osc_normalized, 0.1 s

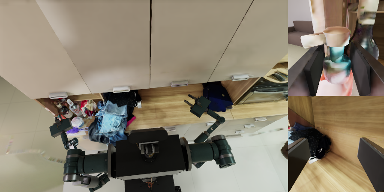R 438 -359 303, 71 70 -1, 70 -71 0, 56. L 442 698 201, 91 42 -5, 42 -91 -1, 28. Camera -135 19 1393, 50 -3 -86, -10 -99 -2

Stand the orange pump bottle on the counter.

[0.000, 0.000, 0.000, 0.000, 0.000, 0.000, -0.41, -0.005, -0.008, 0.025, 0.015, -0.002, -0.079, 1.00]
